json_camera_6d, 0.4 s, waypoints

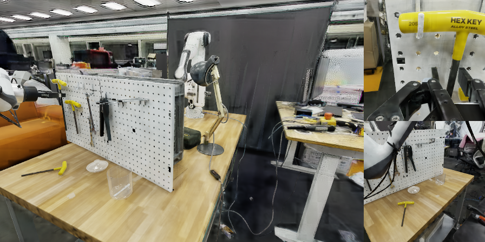R -648 -141 964, 54 -10 84, 84 18 -52, 32. Camera 473, 2 -95 -31
{"arm": {"position": [-0.648, -0.141, 0.964], "rotation": [0.099, -0.979, -0.176, 0.836, 0.177, -0.519], "gripper": 0.032}}

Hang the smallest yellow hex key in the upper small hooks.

{"arm": {"position": [-0.665, -0.128, 0.932], "rotation": [0.146, -0.980, -0.134, 0.827, 0.195, -0.527], "gripper": 0.032}}
